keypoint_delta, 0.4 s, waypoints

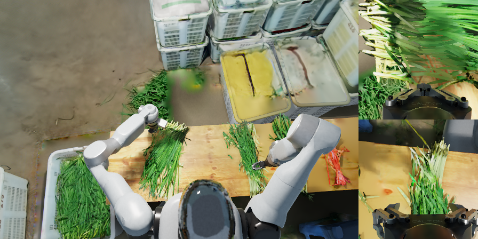R 434 1260 250, -1 100 -1, -99 -1 -17, 101. L -181 1359 502, -1 100 1, -41 0 -91, 0. Camera 1371, -2 92 40, 100 2 0

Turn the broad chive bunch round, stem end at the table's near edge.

R501500499498501502498499501 L527500493501500499503500497
